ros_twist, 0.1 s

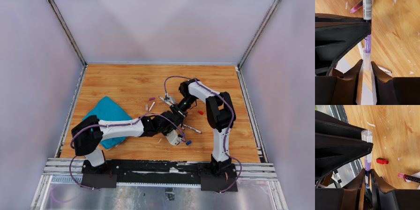R 218 -91 88, -53 60 -60, 56 -29 -78, 9. L 242 -44 100, 46 -47 -76, -49 58 -65, 13. Camera -178 -12 970, 51 3 -86, 3 -100 -1

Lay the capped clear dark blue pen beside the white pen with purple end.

right_twist: {linear: {x: -0.006, y: 0.002, z: 0.000}, angular: {x: 0.00, y: 0.04, z: 0.01}}
right_gripper: {position: 0.000}
left_twist: {linear: {x: -0.004, y: -0.005, z: -0.002}, angular: {x: 0.00, y: 0.01, z: -0.03}}
left_gripper: {position: 0.000}
